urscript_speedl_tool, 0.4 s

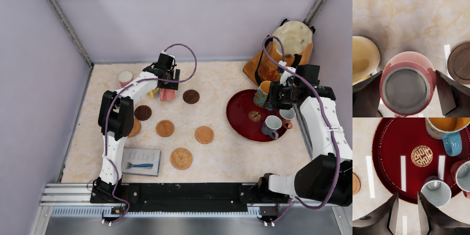R 355 671 427, -12 81 58, 99 16 0, 29. L -73 780 625, 12 78 62, 98 0 -18, 78. Camera 855, -3 87 49, 100 4 0

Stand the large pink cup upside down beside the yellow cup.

speedl(in_tool([-0.036, 0.023, 0.043, -0.12, 0.01, -0.09]), a=5) # right
rq_move(168) # right
speedl(in_tool([-0.021, -0.002, 0.025, 0.00, 0.01, 0.01]), a=5) # left
rq_move(147) # left
